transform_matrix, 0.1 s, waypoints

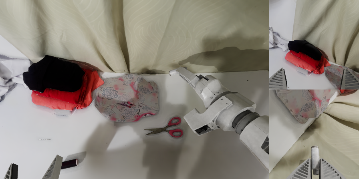R 627 -135 134, 77 29 -57, 30 63 72, 17. L 361 266 183, 93 2 -37, 14 -94 30, 119. Camera 383 36 629, 35 -3 -94, -2 -100 2
right matrix: -0.568 0.300 0.766 0.627 0.723 0.627 0.290 -0.135 -0.393 0.719 -0.573 0.134; gripper: 0.017
left matrix: 0.344 0.136 0.929 0.361 0.333 -0.943 0.015 0.266 0.878 0.304 -0.370 0.183; gripper: 0.119

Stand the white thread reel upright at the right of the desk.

right matrix: -0.626 0.132 0.768 0.619 0.404 0.898 0.175 -0.199 -0.667 0.420 -0.616 0.096; gripper: 0.010
